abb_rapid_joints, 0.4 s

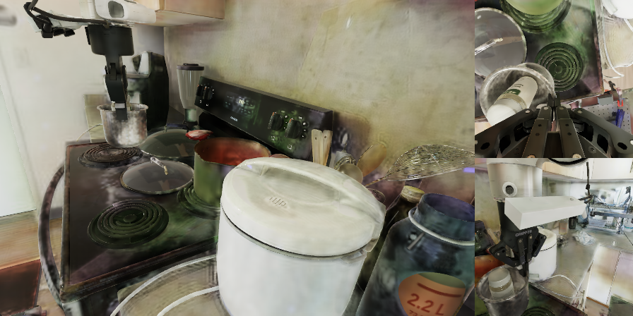R joints 9 -23 11 -126 4 106 30, 418 165 255, 2 1 -100, -22 -98 -1, 4. Camera 352 -399 392, 50 77 -39, 85 -52 8
MoveAbsJ [8.6,-22.5,11.5,-126.1,3.6,106.3,30.0], vmax, fine, tool0;
g_MoveTo 4.0;

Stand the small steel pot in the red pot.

MoveAbsJ [5.2,-9.9,13.3,-113.7,1.1,105.2,45.7], vmax, fine, tool0;
g_MoveTo 0.0;
